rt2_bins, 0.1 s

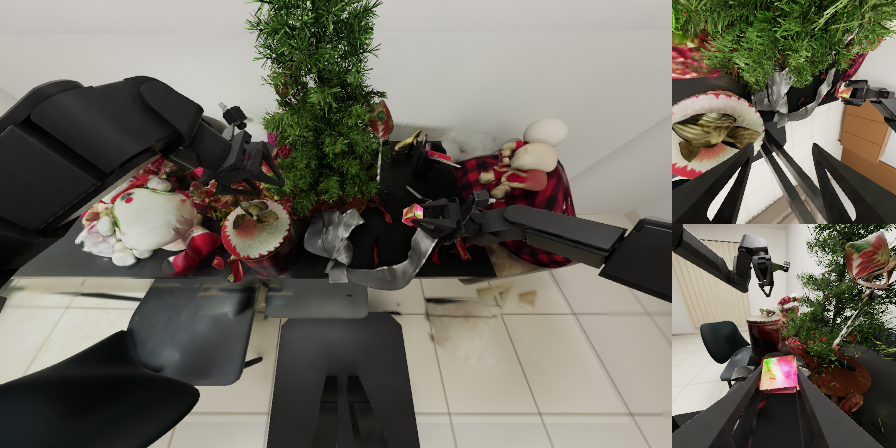R 464 -172 170, 17 98 8, 98 -17 -2, 35. L 461 155 282, 8 -52 -85, -9 -85 52, 65. Base. Camera 220 22 559, 49 0 -87, 0 -100 0

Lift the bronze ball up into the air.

0 130 128 125 124 131 125 178 131 130 127 131 125 128 87 128 128 128
